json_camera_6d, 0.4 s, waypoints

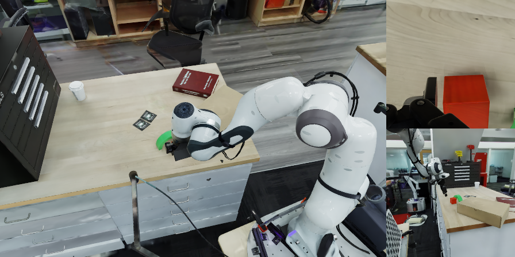R -55 103 1187, -7 49 87, -94 25 -22, 78. Camera 1057, 0 -66 -75
{"arm": {"position": [-0.055, 0.103, 1.187], "rotation": [0.323, 0.838, -0.440, -0.944, 0.250, -0.215], "gripper": 0.078}}

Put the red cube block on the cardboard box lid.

{"arm": {"position": [-0.071, 0.057, 1.247], "rotation": [0.398, 0.695, -0.599, -0.918, 0.301, -0.260], "gripper": 0.080}}
